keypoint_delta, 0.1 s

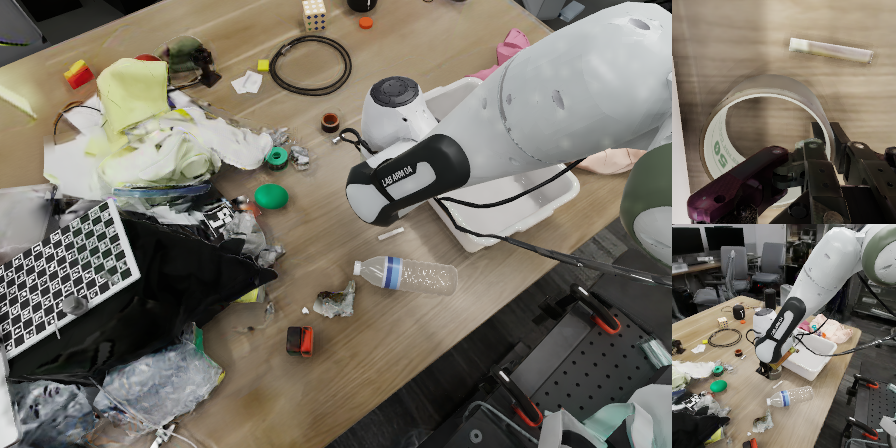R 87 802 442, 0 100 0, -86 0 -50, 6. Camera 826, 0 89 45, 100 0 0

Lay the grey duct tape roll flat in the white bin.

R501498498496500498506500504
